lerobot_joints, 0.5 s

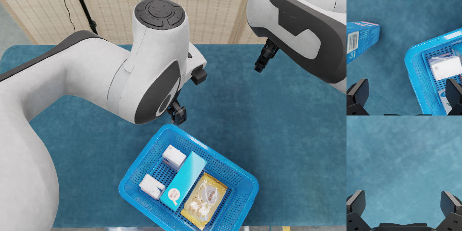R joints -7 10 4 -107 -1 117 -102, 603 -287 276, 0 0 -100, 81 -59 0, 85. L joints 14 -3 -43 -127 -1 126 -18, 463 -4 257, 3 1 -100, -82 -57 -3, 85. Camera 199 -22 824, 39 -1 -92, -1 -100 0
{"right_j1.pos": -7.4, "right_j2.pos": 10.3, "right_j3.pos": 4.0, "right_j4.pos": -107.2, "right_j5.pos": -0.6, "right_j6.pos": 117.2, "right_j7.pos": -102.2, "right_grip.pos": 100, "left_j1.pos": 14.2, "left_j2.pos": -3.3, "left_j3.pos": -43.3, "left_j4.pos": -126.6, "left_j5.pos": -1.3, "left_j6.pos": 125.6, "left_j7.pos": -17.7, "left_grip.pos": 100}

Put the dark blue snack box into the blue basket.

{"right_j1.pos": -7.4, "right_j2.pos": 10.3, "right_j3.pos": 4.0, "right_j4.pos": -107.2, "right_j5.pos": -0.6, "right_j6.pos": 117.2, "right_j7.pos": -102.2, "right_grip.pos": 100, "left_j1.pos": 15.2, "left_j2.pos": 9.9, "left_j3.pos": -41.0, "left_j4.pos": -112.9, "left_j5.pos": 7.2, "left_j6.pos": 120.4, "left_j7.pos": -9.6, "left_grip.pos": 100}
